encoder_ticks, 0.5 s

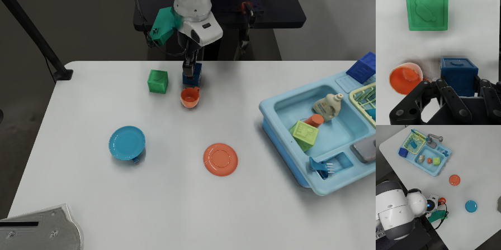R joints -19 36 1 -152 8 190 -102, 350 -122 47, 2 -1 -100, -98 21 -2, 46. Camera 813 -144 558, -46 1 -89, 3 100 0
1830,2459,2063,313,2133,4206,882,46

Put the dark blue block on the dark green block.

1848,2345,2041,291,2261,4099,1041,6
